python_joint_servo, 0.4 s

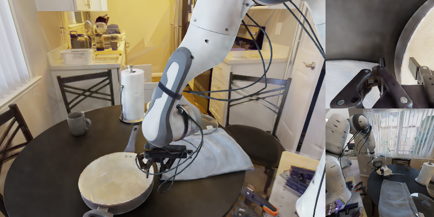R joints 13 31 -1 -135 29 172 32, 510 87 55, 10 9 -99, 72 68 14, 45. Camera 135 564 600, 52 -75 -42, -82 -57 -1
arm.servo_j([0.233, 0.539, -0.017, -2.356, 0.505, 2.996, 0.556])
arm.gripper.move(0.045)

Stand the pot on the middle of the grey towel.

arm.servo_j([0.184, 0.591, 0.030, -2.319, 0.525, 3.026, 0.524])
arm.gripper.move(0.033)
